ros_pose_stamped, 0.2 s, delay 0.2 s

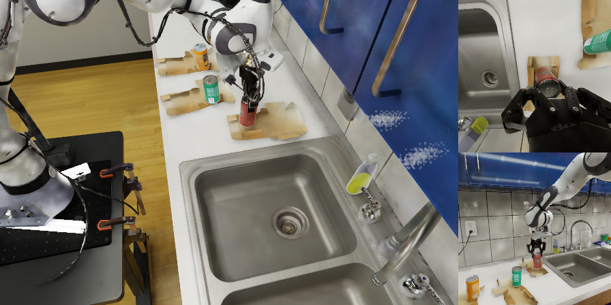R 644 168 115, -2 -1 -100, 4 100 -1, 58. Camera 407 -573 789, 14 62 -77, 97 -22 0
pose: {position: {x: 0.6440, y: 0.1676, z: 0.1148}, orientation: {x: -0.019, y: -1.000, z: 0.005, w: 0.009}}
gripper: {position: 0.0579}

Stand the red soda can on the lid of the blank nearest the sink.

pose: {position: {x: 0.6459, y: 0.1682, z: 0.0969}, orientation: {x: -0.017, y: -1.000, z: 0.002, w: 0.000}}
gripper: {position: 0.0179}
